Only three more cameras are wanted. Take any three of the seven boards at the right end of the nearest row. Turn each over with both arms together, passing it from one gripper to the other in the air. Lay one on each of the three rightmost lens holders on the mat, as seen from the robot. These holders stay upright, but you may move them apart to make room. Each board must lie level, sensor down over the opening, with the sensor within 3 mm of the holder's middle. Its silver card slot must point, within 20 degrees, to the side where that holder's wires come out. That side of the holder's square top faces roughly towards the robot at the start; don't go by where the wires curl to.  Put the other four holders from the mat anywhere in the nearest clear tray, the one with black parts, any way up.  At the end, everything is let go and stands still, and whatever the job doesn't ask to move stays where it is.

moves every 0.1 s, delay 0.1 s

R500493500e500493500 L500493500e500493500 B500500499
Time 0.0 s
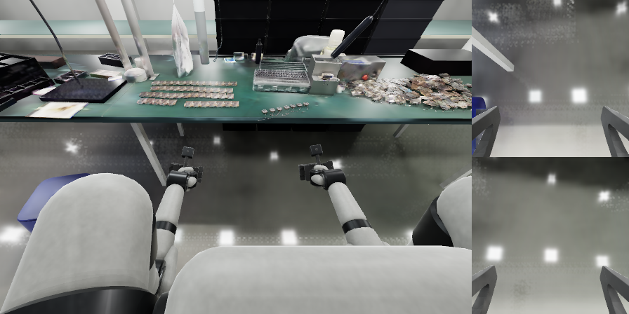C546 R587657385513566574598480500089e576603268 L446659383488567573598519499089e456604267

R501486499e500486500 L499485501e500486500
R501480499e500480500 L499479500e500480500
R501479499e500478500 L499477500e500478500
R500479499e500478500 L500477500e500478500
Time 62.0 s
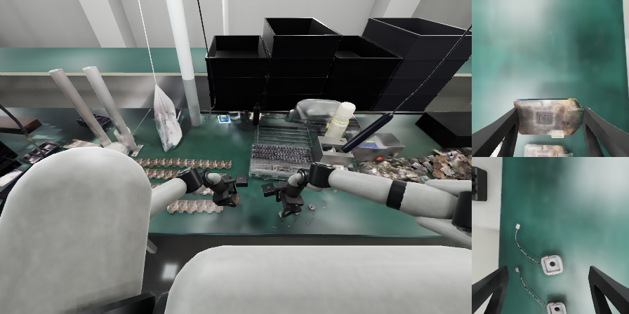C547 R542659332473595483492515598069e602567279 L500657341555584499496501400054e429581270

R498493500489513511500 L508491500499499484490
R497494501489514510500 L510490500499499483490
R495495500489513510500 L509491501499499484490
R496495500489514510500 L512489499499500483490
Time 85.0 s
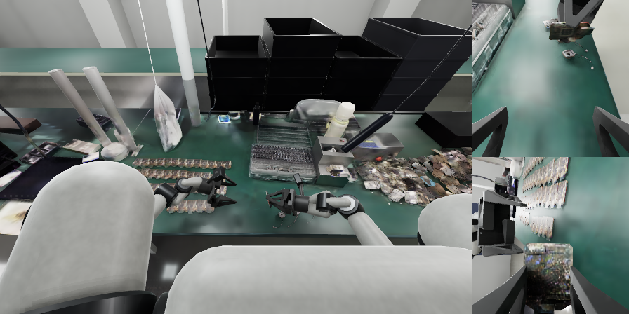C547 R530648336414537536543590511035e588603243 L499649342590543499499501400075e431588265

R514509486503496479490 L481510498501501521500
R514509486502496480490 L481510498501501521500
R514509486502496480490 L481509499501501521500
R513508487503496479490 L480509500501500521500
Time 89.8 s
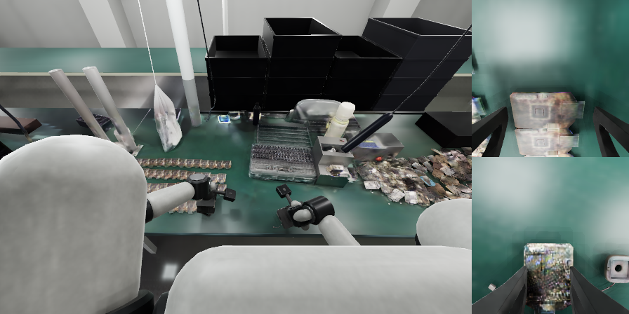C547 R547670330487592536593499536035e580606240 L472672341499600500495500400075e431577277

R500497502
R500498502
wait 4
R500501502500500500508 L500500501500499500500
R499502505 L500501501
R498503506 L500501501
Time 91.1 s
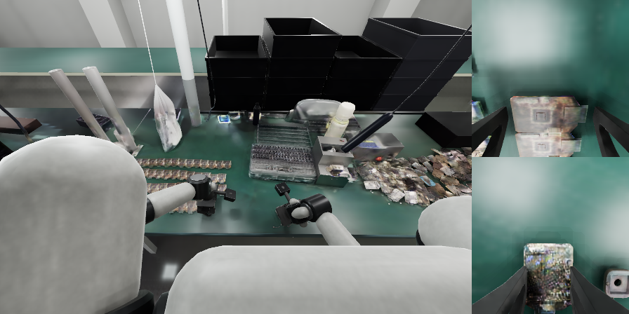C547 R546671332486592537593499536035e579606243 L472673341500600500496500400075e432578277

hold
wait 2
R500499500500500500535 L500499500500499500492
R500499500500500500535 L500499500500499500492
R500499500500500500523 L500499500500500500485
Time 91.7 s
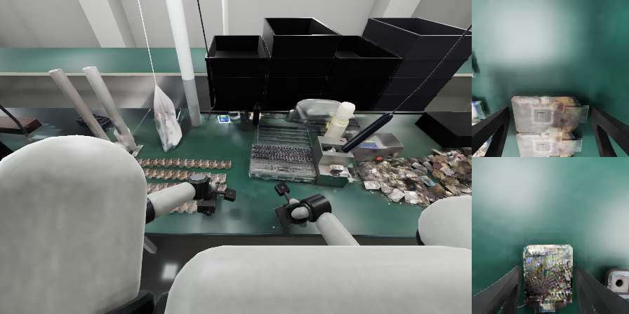C547 R546671332486592537593499536055e579606243 L472673341500600500496500400069e432578277

R500499500500500500506 L500499500500500500485
L499499499500500501485
L499499499500500501485
L501499500500500500492
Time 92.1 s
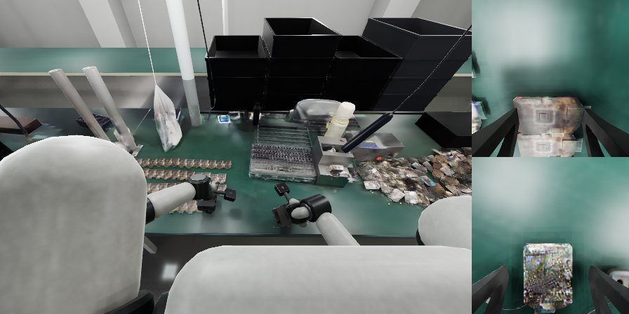C547 R546671332486592537593499536069e579606243 L472673342500600500496500400054e432578277

L501498500500500500492
R500497500 L501495499500500500492
R500495500 L500491500
R500491500 L500482500500499495490
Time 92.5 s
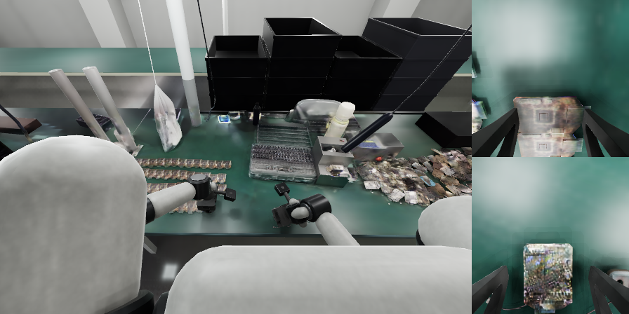C547 R546671332486592537593499536069e579606243 L472673342500600500496500400054e432577276

R501488500 L499475501500499491490
R502492499 L502475500499499486490
R502497498 L506476499499500483490
R501488498498501505500 L513483496499500481490
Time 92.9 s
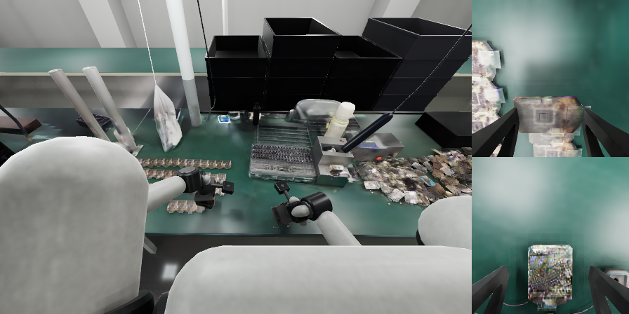C547 R545668333486592537593499537069e579606242 L474664343515599500497501400054e427574274

R500478498497502510500e499500494 L516487495499499481490
R499475501497503515500e499501494 L518491495499499481490
R495480499496504518500 L521491496499500481490
R491485497495504520500 L520492497499500481490
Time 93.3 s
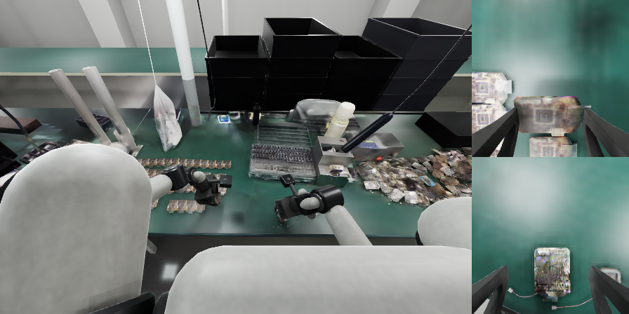C547 R545660334473589536593514534069e579607242 L481659342541591500497501400054e423574270

R491487499495504520500 L520491498499499481490
R491489500495504520500 L519493498498499481490
R491490501495504520500e501499502 L522492498499499481490
R491493500495504520500e502498502 L523491498499499481490
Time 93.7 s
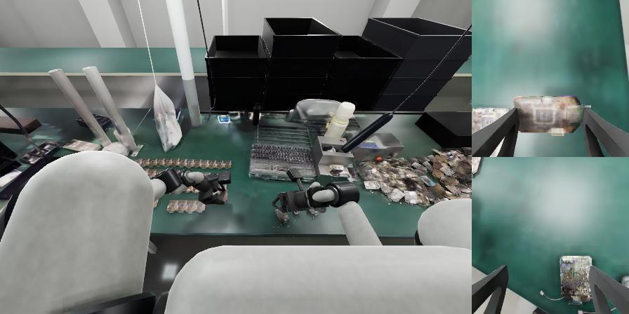C547 R541654335450580534586542528069e577608242 L489655342563578500498502400054e424578267

R494494503496504519500 L523490497498500480490
R496491506497504519500 L522490498498500480490
R491490506496504520500 L523490498498500480490
R492490506496504519500 L524490498499500480490
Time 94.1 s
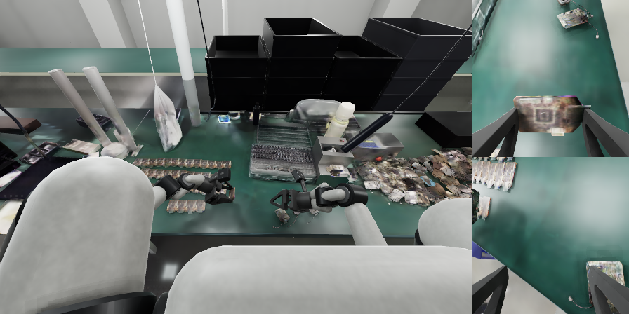C547 R538653336432566532573566520069e577608243 L497652342581558500499501400054e428584266

R492490506497504520500 L523490498499500480490
R492490506497504520500 L523489498499500480490
R493490506496504520500e502498505 L523488499499500480490
R492489507497504520500e503497506 L523488499499500480490
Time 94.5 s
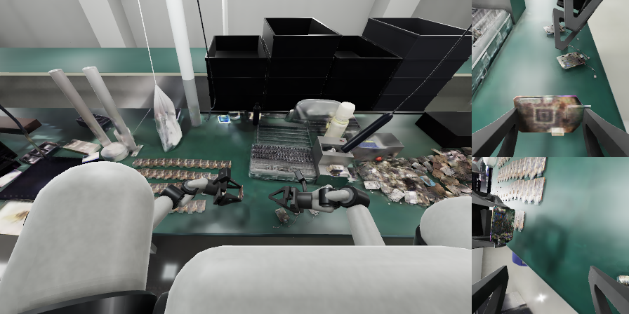C547 R534650338417546533552584513069e575609245 L506648342594535500500501400054e435591265

R494490507497505519500 L522488499499500480490
R493492505496504519500 L522488499499500480490
R490490506496504520500 L523487500499500479490
R486488507497504520500 L515490500499500487490
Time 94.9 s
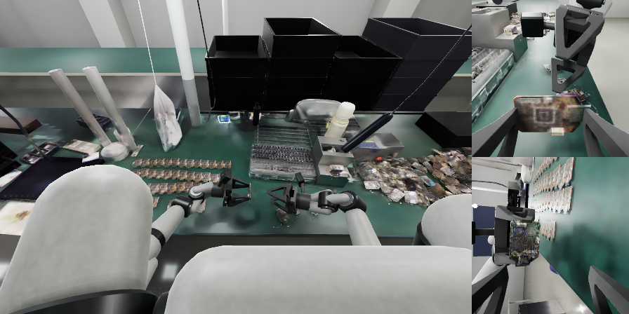C547 R530647340410524536528596506069e574609247 L514645342600509500500500400054e445598266

R483488507497505520500e494500505 L507494500500500495490
R481492505498503514500e494500502 L500496500
R481496501499501506500 L499496500
R484497501499501503500 L499497501
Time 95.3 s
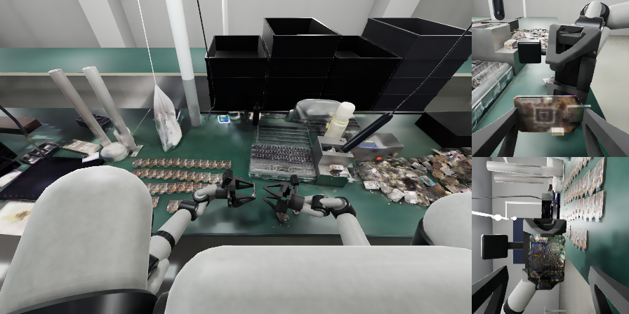C547 R524644342408505540506600502069e571609249 L517644342600501500500498400054e449600267

R486498500 L499496501
R489500498499501502500 L499497500
R492500498499501502500e501499498 L499498500
R492500498e502499499 L499498500
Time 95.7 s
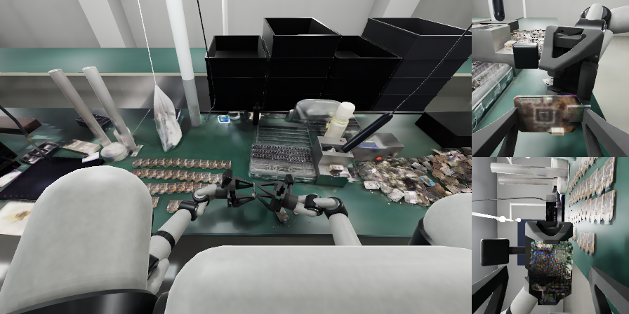C547 R519643343409502541503600502069e567610250 L517644342600501500500499400054e449600267

R493500498499500502500 L499498500
R496502499
R494500499
R497499499
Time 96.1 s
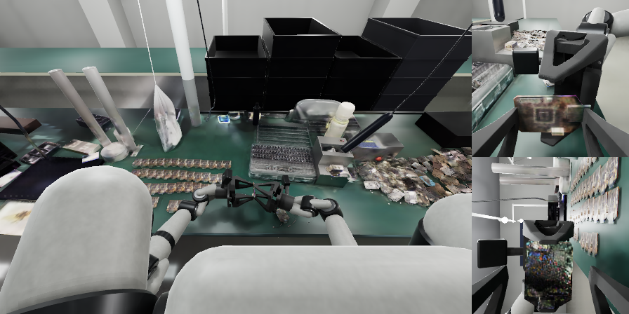C547 R516644343409501541501600501069e567610250 L517644342600501500500499400054e449600267

hold
hold
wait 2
R502500500499500501495
R503501500499500501495
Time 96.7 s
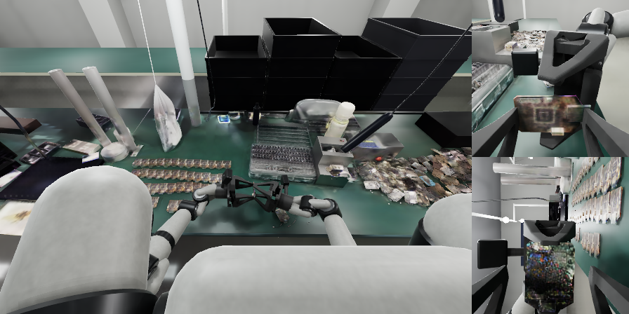C547 R515643343409500541501600501068e567610250 L517643342600501500500499400054e449600267

R503500501500500500490
R502497501501500500490
R502497502501500500490
R502497501500500501490
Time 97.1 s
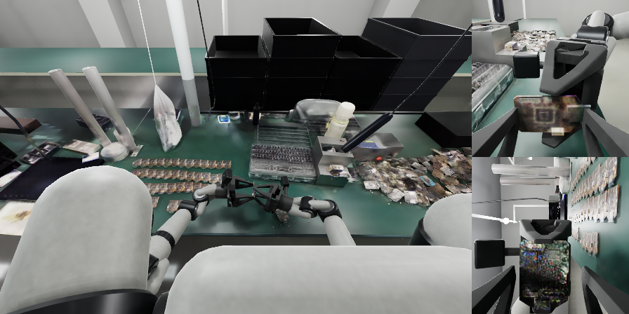C547 R515644343409500541500600500055e567610250 L517643342600501500500499400054e449600267

R502497501500500500490
R501497501500500500490
R500497501500500500490
R500498500500500500490
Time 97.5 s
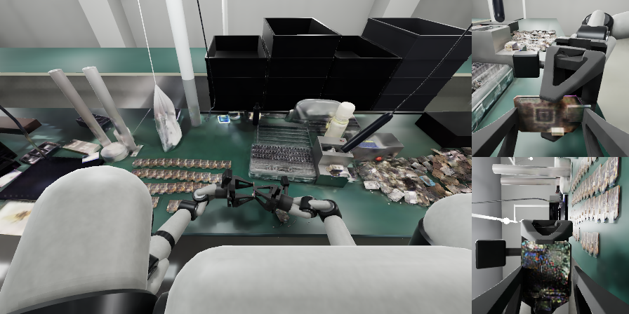C547 R515644343409500542500600500039e567610250 L517643342600501500500499400054e449600267

R500499500500500500490
R500499500500500500490
R500499500500500500495
R500499500500500500492 L501499500500500500523
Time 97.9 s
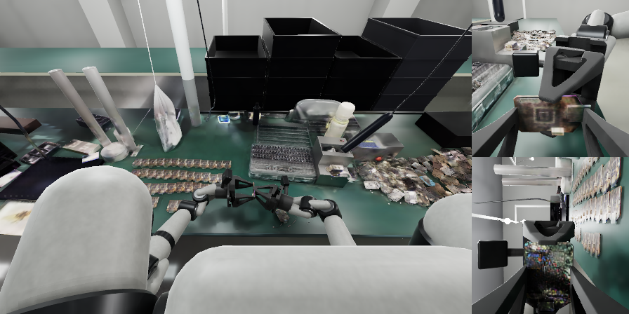C547 R515644343409499542499600500035e567610250 L517643342600501500500499400054e449600267

R500499500500500500492 L501499501500500500523
R500499500500500500492 L501499501500500500516
L500499500
hold
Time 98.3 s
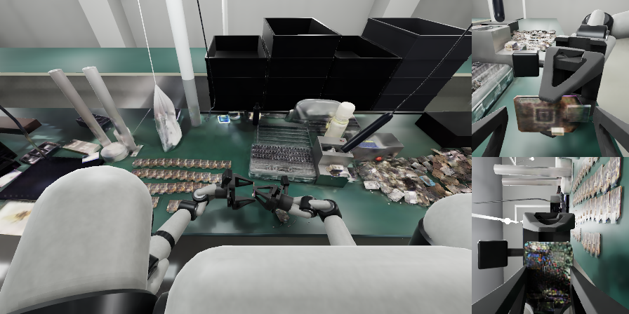C547 R515644343409499542499600500035e567610250 L517643342600501500500499400075e449600267

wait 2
R515500499501499497490 L497499500
R530501498501499495490 L493499500
R534503494502498488490 L488499500
R529504492503496483490 L484500500
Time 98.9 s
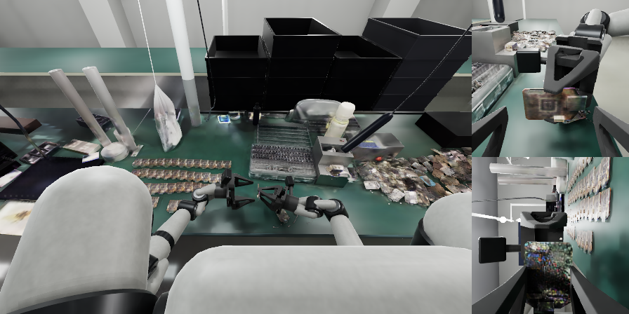C547 R522645342409504541505600501035e571609249 L516643342600500500500499400075e449600267

R521506489503495480490 L482500500
R520510486503496479490 L481500500
R520510486503497480490 L478501500
R520511486502496480490 L477501500
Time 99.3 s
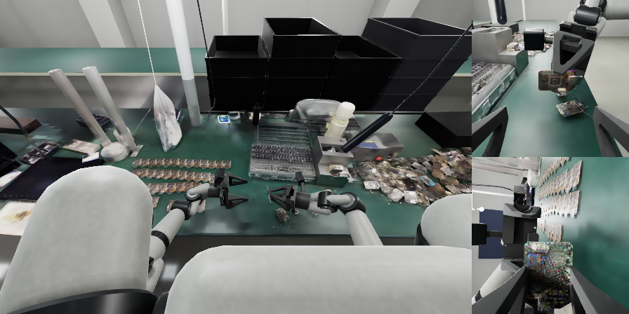C547 R531646340411526537531595508035e577607246 L510642342600500500500500400075e447599267

R521511487502496480490e518492489 L485501500
R521509488503496480490 L493500500e494492505
R520509487503497480490 Le494492506
R519509488503497479490 L498501501
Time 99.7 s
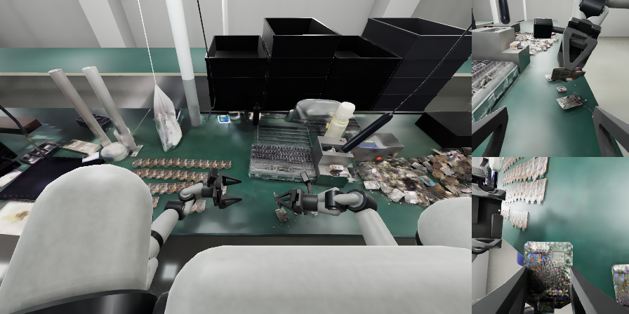C547 R538650335419549534555582514035e583605242 L505642342600500500500500400075e445598267

R520509489503497480490 L499501501
R521508489503496480490
R520509487503496480490
R520508487503496480490
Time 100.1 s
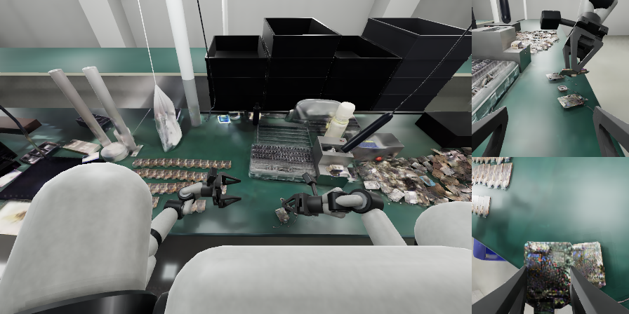C547 R547653332435568534575562520035e587603238 L504642343600500500500500400075e444597268

R520509488503497480490
R519508488503496480490e516488493
R517508488503496480490e517488494 Le497494505
R519507488503496480490 Le497493505
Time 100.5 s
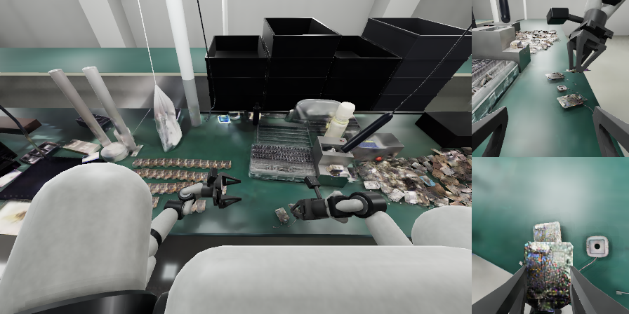C547 R555656328455582535589537526035e592600235 L505643342600500500500500400075e444596268

R518507489503496480490 L498498502
R517507490503496482490 L498497502
R510505493502498489490 L499498501
R505507498501499493490 L499498501
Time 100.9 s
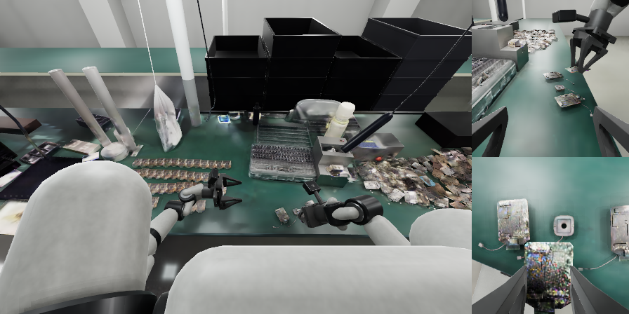C547 R562659325476590537594512531035e596597233 L505643342600500499500499400075e444596269

R501508502501499495490
R501508504501499495490
R505505507502499495490e494504502
R502505505501499496490e493504501
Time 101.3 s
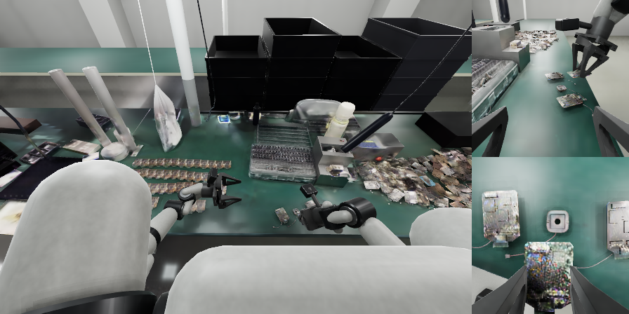C547 R564662325483591538594504533035e596597234 L505643342600500500500500400075e444595269

R499507502500500498490 Le498494504
R499508500500499497490 Le498494505
R503505503501499497490
R501501503
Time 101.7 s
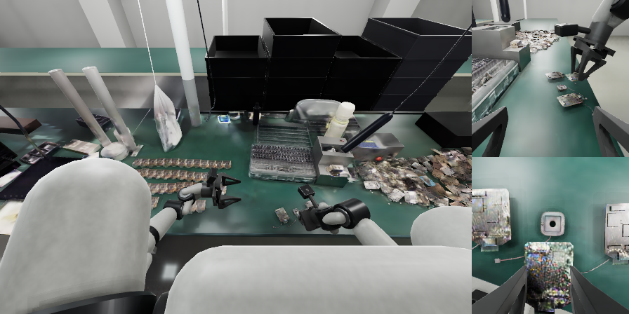C547 R564665326486592538594500534035e595599235 L504643343600501500500500400075e443594270

R501499502e495502499
Re495503498
R497500499
R498501497
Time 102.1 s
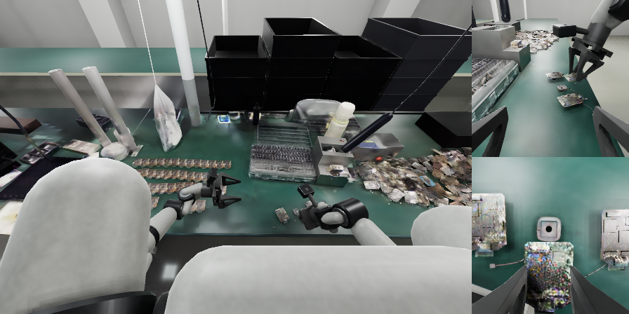C547 R564665327487591539594498535035e594599235 L504643343600500500500500400075e443594270

R498500497
R499500498
R499500498
hold
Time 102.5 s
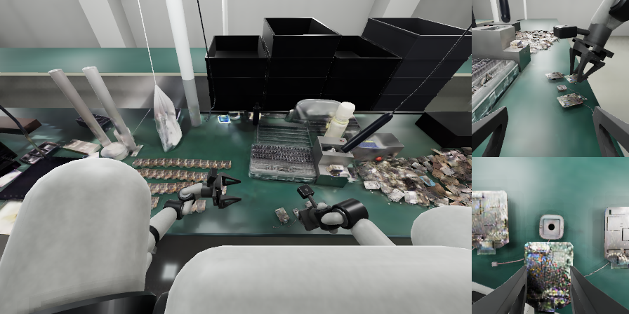C547 R564665326487591538594499535035e594599235 L504643343600500500500500400075e443594271

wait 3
R498501506
R497504511500501499490
R498504514
R499502512
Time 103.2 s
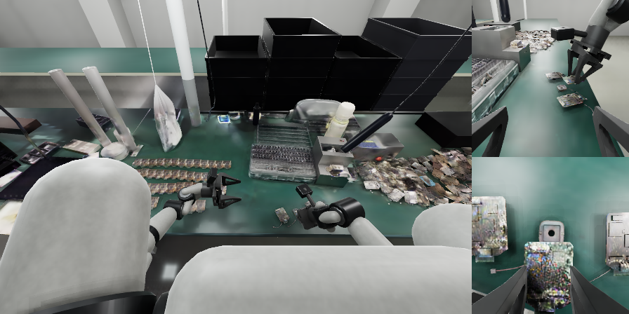C547 R563666328487591538594499534035e593600236 L504643343600500500500500400075e443594271

R501501510
R500501509e492504504
R499502509501501500490e490505503
R498502508
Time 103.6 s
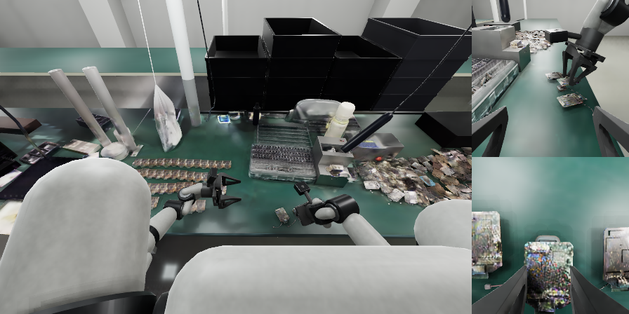C547 R563667332488591539594498534035e591601239 L504643343600500500500500400075e443594271

R500502506
R500499506
R499499503
hold
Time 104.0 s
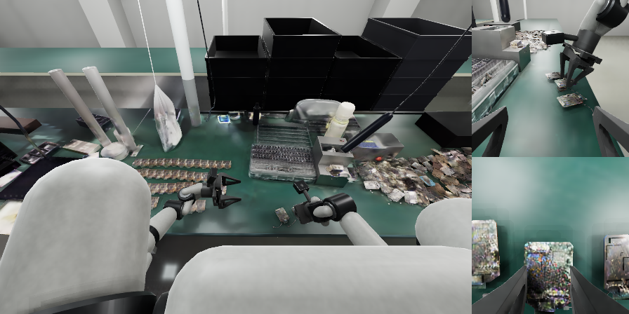C547 R562668333488591539594498533035e589602240 L504643343600500500500500400075e443594271

hold
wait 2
R500498502
R500499501
hold
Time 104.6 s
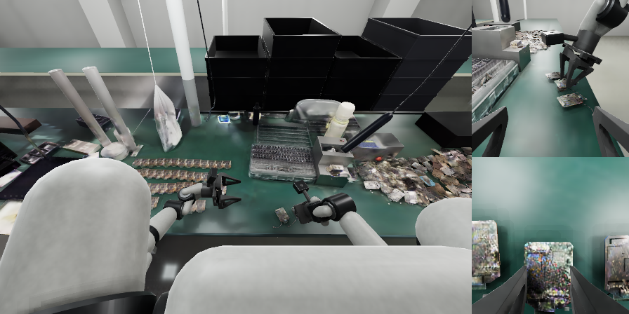C547 R562668333488591539594498533035e589602240 L504643343600500500500500400075e443594271

hold
hold
R499501502500500500508
R498502504
R497502506
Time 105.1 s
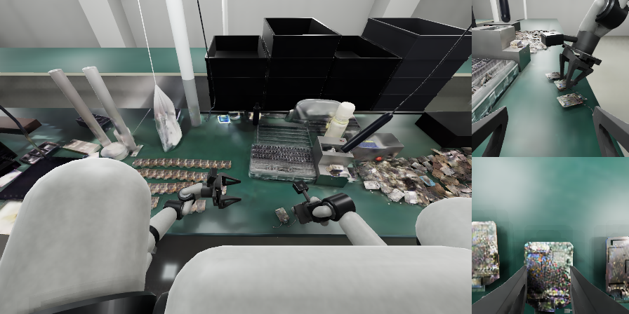C547 R562669333488592539594498533035e589602241 L504643343600500500500500400075e443594271

R497500507
R498499504
R500498502
R500498501
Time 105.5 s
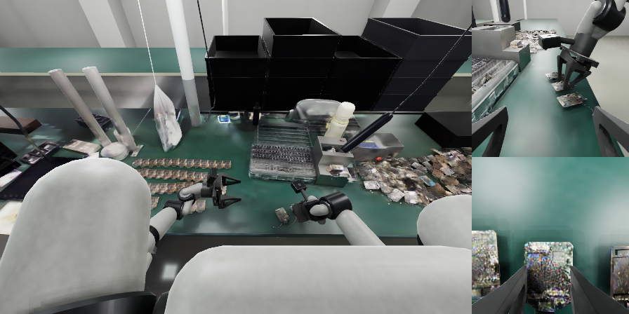C547 R561670335488591539594499533035e588603242 L504643343600500500500500400075e443594271

R500498501
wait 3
R501499501500500500520
R500499501500500500520
R500499500500500500513
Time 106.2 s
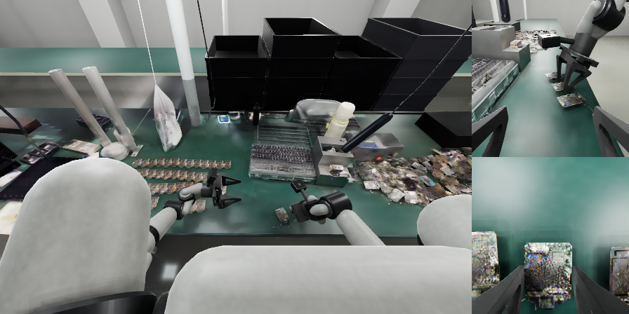C547 R561670335488591539594498533047e588603243 L504643343600500500500500400075e443594271

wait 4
R500498499
R500495500
R501492500
R501489500
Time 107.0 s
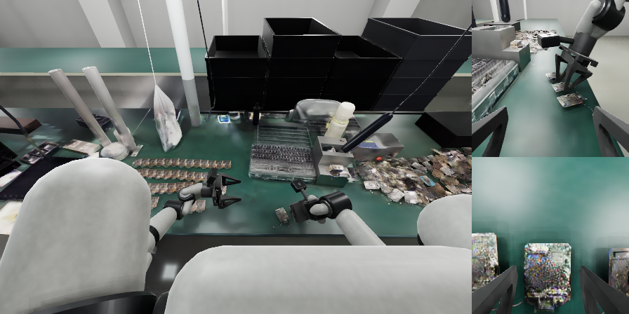C547 R561669336488591539594498533053e588603243 L504643343600500500500500400075e443594271

R502485495
R503482491
R506476486
R506473482
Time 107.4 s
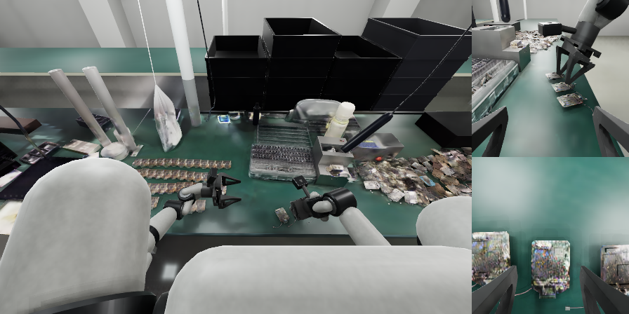C547 R561662335487591540594499534053e589602241 L504643343600500500500500400075e443594271

R505483488
R503496493
R502501495
R501501496
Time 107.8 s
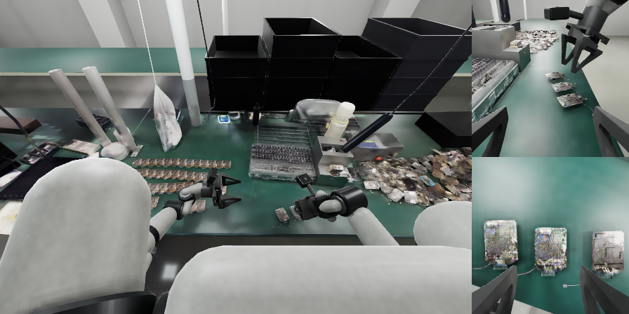C547 R562656332487591540594499534053e590602238 L504643343600500500500500400075e443594271

R502500497
R502500497
R501500498
hold
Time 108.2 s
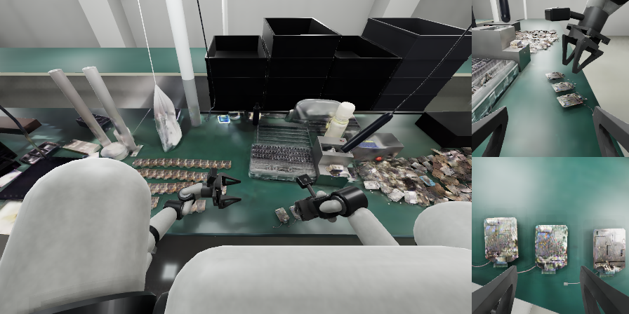C547 R562657331487591539594499534053e590602238 L504643343600500500500500400075e443594271

hold
hold
hold
hold
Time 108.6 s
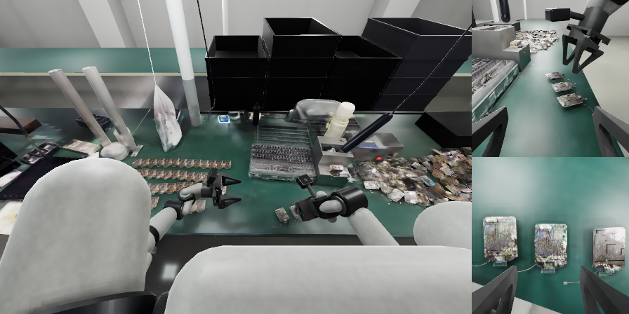C547 R562657331487591539594499534053e590602238 L504643343600500500500500400075e443594271

hold
hold
hold
hold
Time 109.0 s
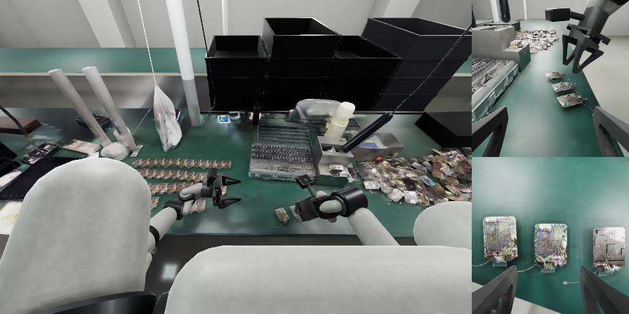C547 R562657331487591539594499534053e590602238 L504643343600500500500500400075e443594271

hold
hold
hold
hold
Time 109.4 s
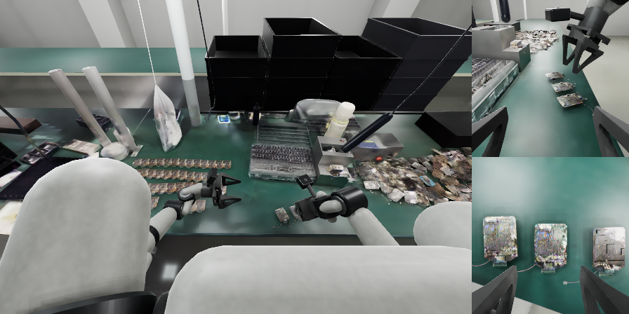C547 R562657331487591539594499534053e590602238 L504643343600500500500500400075e443594271

done
